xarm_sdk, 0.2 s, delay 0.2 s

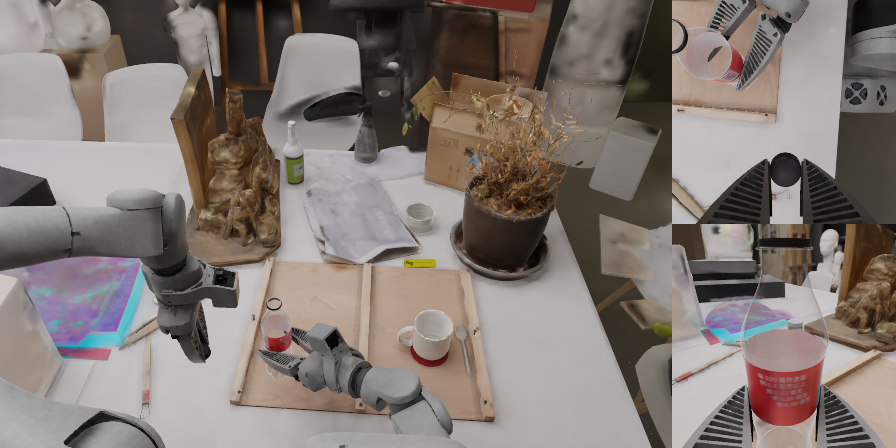R 553 183 132, 58 74 -35, 79 -61 1, 65. L 440 299 255, 9 -1 -100, -100 -5 -9, 29. Camera -173 28 1082, 76 3 -65, 4 -100 0
right.set_servo_cartesian([553.1, 183.4, 131.6, 178.9, -69.8, 53.2])
right.set_gripper_position(463)
left.set_servo_cartesian([440.3, 298.5, 254.7, -175.1, -1.1, -87.4])
left.set_gripper_position(206)

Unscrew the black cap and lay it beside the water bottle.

right.set_servo_cartesian([647.2, 127.0, 136.6, 178.9, -70.4, 48.6])
right.set_gripper_position(175)
left.set_servo_cartesian([492.1, 266.7, 190.1, -173.1, -0.8, -87.4])
left.set_gripper_position(0)
